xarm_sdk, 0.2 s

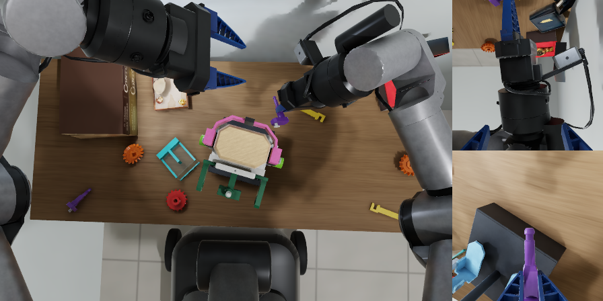R 432 -98 141, -10 46 -88, 15 -87 -47, 10. L 462 3 376, 0 -70 -71, 100 0 -1, 53. Camera 292 5 858, 6 4 -100, 1 -100 -4
right.set_servo_cartesian([432.4, -97.6, 140.8, -152.3, 1.0, 10.1])
right.set_gripper_position(85)
left.set_servo_cartesian([461.6, 3.1, 376.4, -179.6, 44.6, 90.5])
left.set_gripper_position(443)

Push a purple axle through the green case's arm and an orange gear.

right.set_servo_cartesian([434.5, -95.4, 152.4, -150.9, 3.1, 5.7])
right.set_gripper_position(0)
left.set_servo_cartesian([461.0, 1.8, 376.7, -179.5, 44.8, 90.3])
left.set_gripper_position(455)
